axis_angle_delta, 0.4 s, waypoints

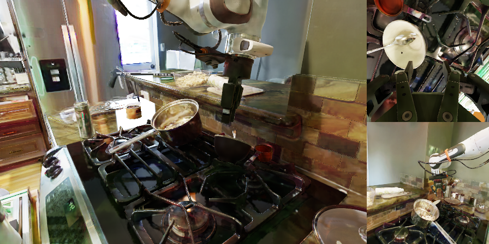R 594 -146 181, -25 -7 -97, -84 -48 25, 54. Camera 176 -536 387, 53 77 -35, 82 -57 -2

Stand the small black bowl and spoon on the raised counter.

position: -0.7 -1.2 -6.6; rotation: -0.38 -0.14 -0.91 4.9; gripper: 5.3
